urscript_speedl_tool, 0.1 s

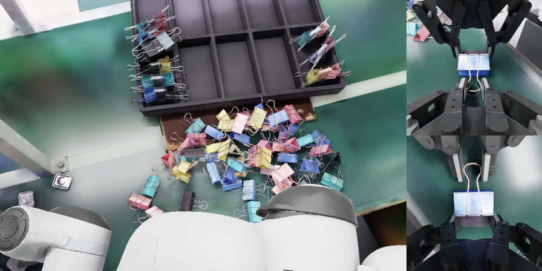R -276 909 71, 9 100 -1, 15 0 99, 45. L -351 914 81, 81 58 -11, -15 2 -99, 22. Camera 936, 0 93 37, 100 0 0

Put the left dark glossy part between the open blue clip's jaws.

speedl(in_tool([0.007, -0.002, -0.018, 0.00, 0.00, 0.00]), a=5) # right
rq_move(241) # right
speedl(in_tool([0.042, 0.001, -0.035, 0.05, 0.07, -0.01]), a=5) # left
rq_move(255) # left
